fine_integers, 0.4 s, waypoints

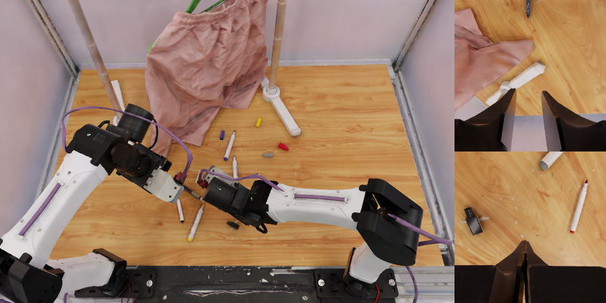R 186 -34 74, 51 15 -85, 73 -59 34, 0. L 236 210 206, 23 -23 -95, -79 52 -32, 30. Camera -171 -9 979, 50 3 -86, 0 -100 -3
18560,-3388,7387,25805,13609,8224,0,23647,21050,20641,-14097,26611,-4831,2993

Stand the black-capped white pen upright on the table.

17482,-1678,8520,26572,14541,6232,3200,19933,22743,20384,-13483,27636,-3149,2937
